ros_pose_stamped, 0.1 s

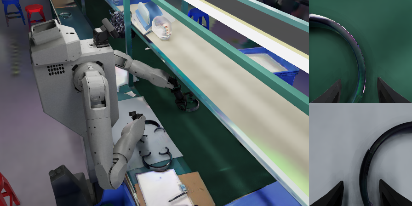R 258 31 44, 3 58 -82, 100 -4 0, 48. L 696 170 27, 38 -27 -88, -57 -82 0, 48. Camera -184 -1433 1304, 31 77 -56, 93 -37 0
right_pose: {position: {x: 0.2582, y: 0.0314, z: 0.0437}, orientation: {x: -0.688, y: -0.659, z: -0.219, w: 0.210}}
right_gripper: {position: 0.0477}
left_pose: {position: {x: 0.6957, y: 0.1695, z: 0.0274}, orientation: {x: 0.926, y: -0.289, z: 0.230, w: 0.072}}
left_gripper: {position: 0.0482}

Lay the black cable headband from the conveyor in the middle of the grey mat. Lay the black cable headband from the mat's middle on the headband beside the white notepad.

right_pose: {position: {x: 0.2604, y: 0.0362, z: 0.0373}, orientation: {x: -0.688, y: -0.659, z: -0.225, w: 0.207}}
right_gripper: {position: 0.0473}
left_pose: {position: {x: 0.6998, y: 0.1628, z: 0.0214}, orientation: {x: 0.925, y: -0.291, z: 0.232, w: 0.073}}
